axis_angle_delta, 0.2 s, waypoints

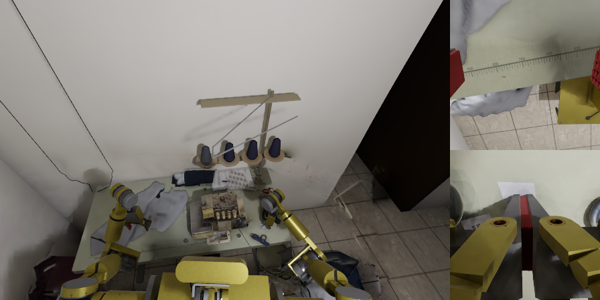R 505 -277 17, 1 0 -100, -92 40 0, 0. L 402 435 165, -2 1 -100, -3 -100 -1, 83. Camera -104 -35 1294, 70 2 -72, 3 -100 0

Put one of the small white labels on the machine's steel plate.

right position: -0.5 0.0 -0.1; rotation: -0.07 1.00 0.03 0.6
left position: 0.0 0.0 0.0
